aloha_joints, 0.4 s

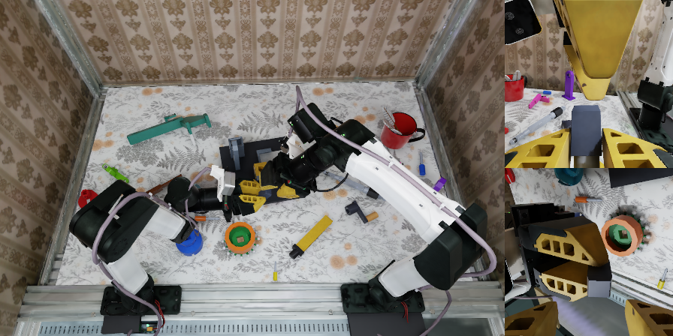R joints 36 85 82 -64 -34 45, 203 -31 235, -9 63 -77, -4 -78 -63, 44. L joints -38 98 22 88 54 -15, 206 -3 197, 1 -99 12, -99 0 11, 18. Camera -161 0 965, 50 2 -87, 0 -100 -2
[-0.664, 1.713, 0.392, 1.533, 0.938, -0.268, 0.19, 0.622, 1.490, 1.436, -1.123, -0.585, 0.788, 0.48]

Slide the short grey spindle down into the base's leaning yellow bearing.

[-0.663, 1.713, 0.395, 1.547, 0.945, -0.268, 0.00, 0.655, 1.562, 1.508, -1.191, -0.508, 0.818, 0.47]
